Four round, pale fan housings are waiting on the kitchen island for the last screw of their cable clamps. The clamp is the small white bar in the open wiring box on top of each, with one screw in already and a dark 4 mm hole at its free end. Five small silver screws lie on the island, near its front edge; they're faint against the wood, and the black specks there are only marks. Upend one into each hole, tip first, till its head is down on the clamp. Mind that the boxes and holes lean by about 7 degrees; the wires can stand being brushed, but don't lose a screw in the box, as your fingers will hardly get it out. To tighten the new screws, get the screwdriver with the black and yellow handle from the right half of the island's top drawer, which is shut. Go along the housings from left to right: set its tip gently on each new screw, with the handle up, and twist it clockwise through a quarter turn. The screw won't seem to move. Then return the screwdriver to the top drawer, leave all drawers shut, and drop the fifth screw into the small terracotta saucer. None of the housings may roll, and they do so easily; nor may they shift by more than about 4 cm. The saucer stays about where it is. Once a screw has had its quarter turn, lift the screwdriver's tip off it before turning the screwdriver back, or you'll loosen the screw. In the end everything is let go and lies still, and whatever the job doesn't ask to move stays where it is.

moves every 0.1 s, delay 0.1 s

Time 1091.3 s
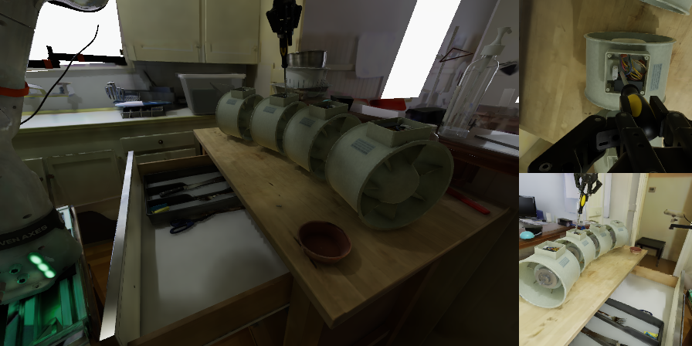C527 R522485447516597521429526434025e420465370

R505487501
R502487501e505506503
R500490501
R499495501
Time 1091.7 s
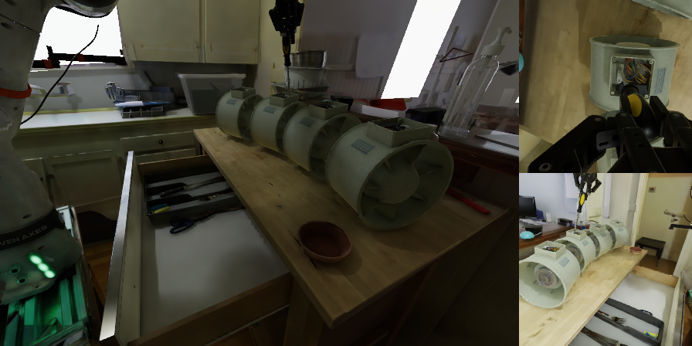C527 R523483447518596521430528434025e422467371

Re502502501
R499502500e502502501
R499502500e502502501
R499502499e502502501
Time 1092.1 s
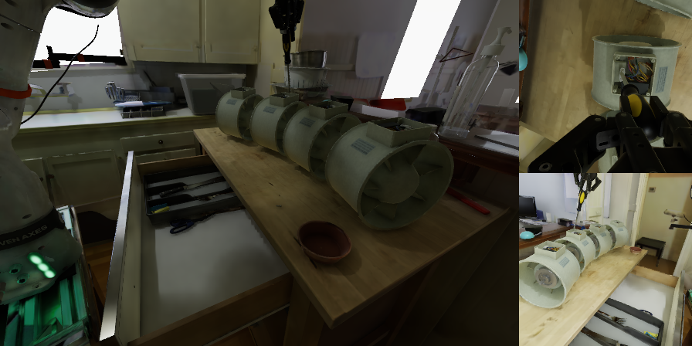C527 R523482448518596522431528434025e422467371

hold
Re501502501
Re501502502
Re501502502
Re501502502
Re501502502
Re501502502
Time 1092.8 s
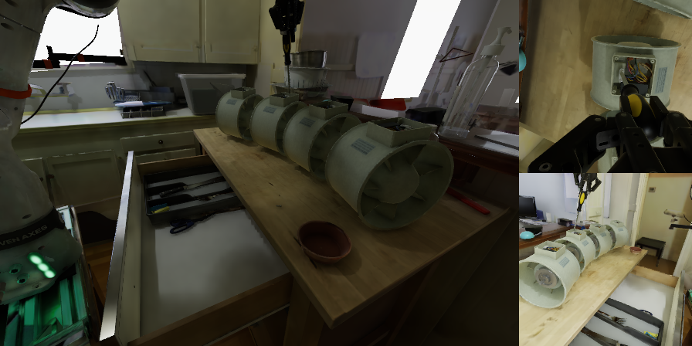C527 R523483447518596521430528434025e422467371

R498498501e501502502
R497498502e501502502
R497498502e502502501
R498498501e502502501
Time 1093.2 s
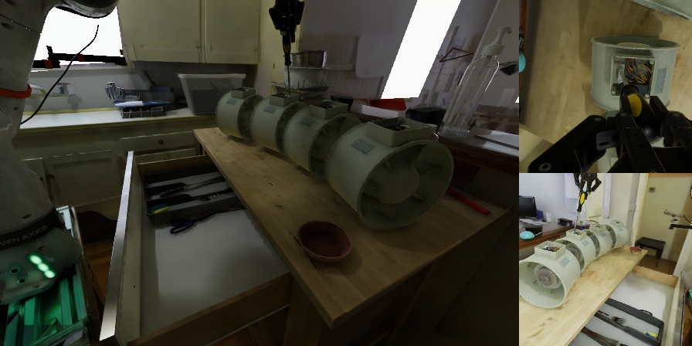C527 R523483447518596521430528434025e422467371

Re503503501
Re504504502
Re504505502
R501501502e505505503
